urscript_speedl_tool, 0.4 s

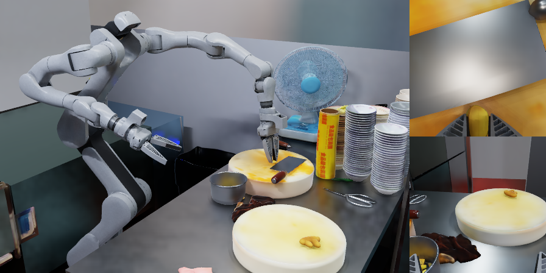R -125 637 1544, 87 38 -32, -35 3 -94, 119. L 306 779 1837, 13 98 -15, -76 1 -65, 20. Camera 875, 0 34 94, 100 0 0

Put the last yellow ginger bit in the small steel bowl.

speedl(in_tool([0.000, 0.000, 0.000, 0.00, 0.00, 0.00]), a=5) # right
rq_move(2) # right
speedl(in_tool([0.012, 0.199, -0.069, -0.08, 0.01, 0.36]), a=5) # left
rq_move(255) # left
